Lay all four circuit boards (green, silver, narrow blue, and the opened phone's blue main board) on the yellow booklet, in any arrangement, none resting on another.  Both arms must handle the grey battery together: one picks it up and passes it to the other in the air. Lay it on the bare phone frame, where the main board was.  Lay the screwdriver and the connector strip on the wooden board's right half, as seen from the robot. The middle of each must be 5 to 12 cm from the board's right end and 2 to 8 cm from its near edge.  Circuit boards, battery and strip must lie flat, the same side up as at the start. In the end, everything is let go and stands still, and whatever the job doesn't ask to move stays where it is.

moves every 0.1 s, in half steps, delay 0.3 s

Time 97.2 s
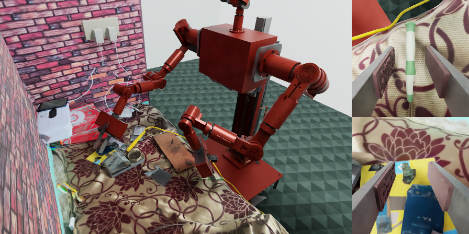C534 R405686450456571445422500563038e477643548 L542694415542591501502500400036e572642402

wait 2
L498500499
L498502499
L500504500
L500504500e496486481
L498504499e496484478
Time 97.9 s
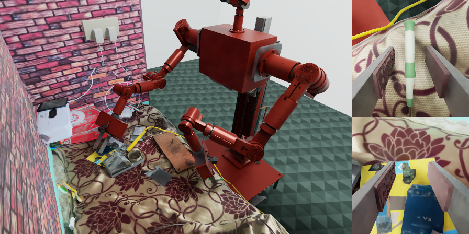C534 R405686450456571445422500563038e477643548 L542695415542591501502500400036e572643402

L498504499
L499506502
L500506500
L501504498
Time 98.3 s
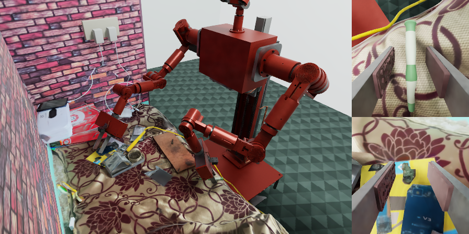C534 R405686450456571445422500563038e477643548 L542697415542591501501501400036e573642400

L500500500
L500500500
hold
hold
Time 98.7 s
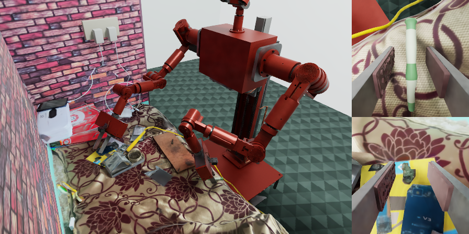C534 R405686450456571445422500563038e477643548 L542697415542591501502501400036e573642399

L500496500
L500494500
L500496500500500500470
L500498500500500500470
L500500500500500500486
L500500500500500500495
L500500500500500500495
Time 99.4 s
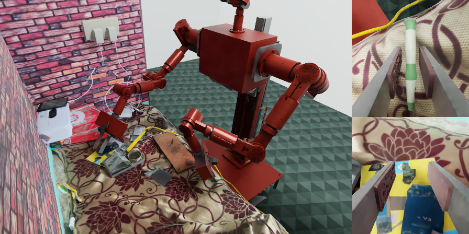C534 R405686450456571445422500563038e477643548 L542697415542591501501500400016e573642399

L500500500500500500495
L500488500
L500476500
L509462518502494501490
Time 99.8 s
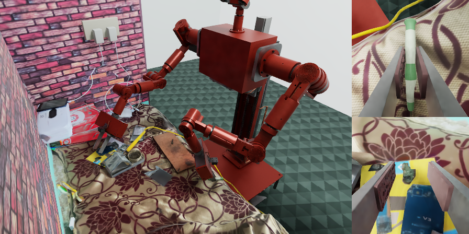C534 R405686450456571445422500563038e477643548 L542697415542591501501500400012e573642399

L517450536502488501490
L509472523502494501490e498496499
L502496504e499492487
L501498498
